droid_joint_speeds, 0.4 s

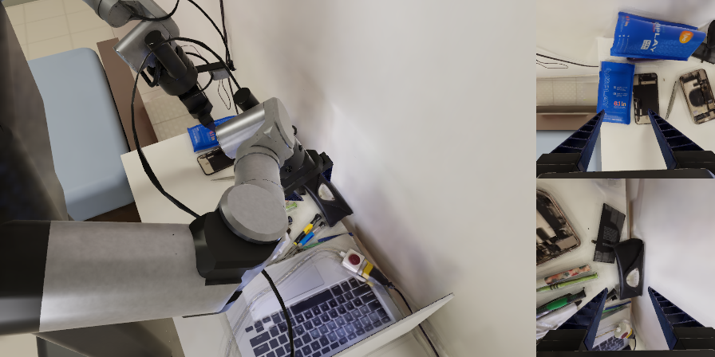R joints -71 -23 72 -74 -36 72 -103, 503 -46 71, 47 -1 -89, 88 -2 47, 75. L joints -51 75 -69 -123 45 63 16, 360 250 96, 38 0 -93, 0 -100 0, 80. Camera 200 -414 761, 26 52 -81, 90 -44 0

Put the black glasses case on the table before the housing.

[0.01, 0.05, 0.01, 0.16, -0.01, -0.11, -0.08, 0.27, 0.00, 0.00, 0.00, 0.00, 0.00, 0.00, 0.00, 0.23]
